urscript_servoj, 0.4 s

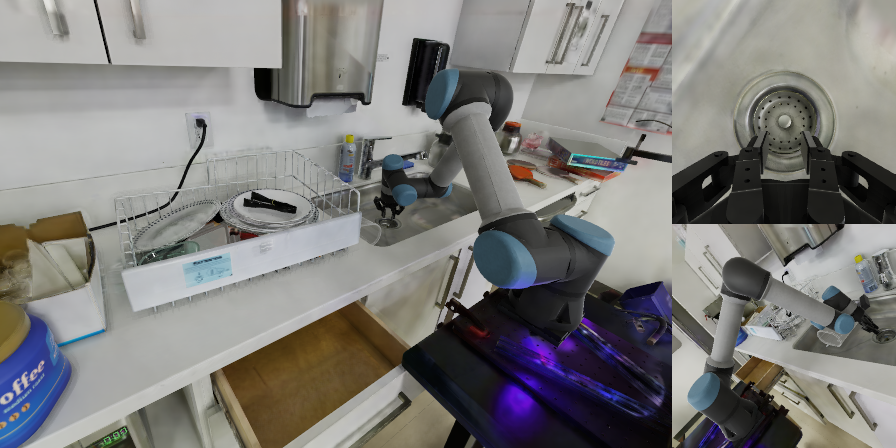R joints -202 -37 97 -168 -103 35, 679 -196 -96, 19 -32 -93, -86 -50 0, 30. Camera -134 773 538, 67 -56 -49, -61 -79 8
servoj([-3.5324, -0.6481, 1.7010, -2.9349, -1.7996, 0.6176])
rq_move(164)

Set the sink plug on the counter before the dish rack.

servoj([-3.5373, -0.6154, 1.6837, -2.9517, -1.7979, 0.6123])
rq_move(165)
